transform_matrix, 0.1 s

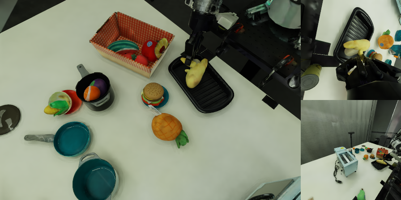R 388 -122 73, 45 25 -86, 83 22 50, 14. Camera 791 121 650, -30 -34 -89, -74 67 0
matrix: -0.318 0.834 0.452 0.388 0.942 0.225 0.248 -0.122 0.106 0.504 -0.857 0.073; gripper: 0.014

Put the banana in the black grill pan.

matrix: -0.310 0.840 0.445 0.383 0.947 0.232 0.223 -0.131 0.084 0.491 -0.867 0.067; gripper: 0.000
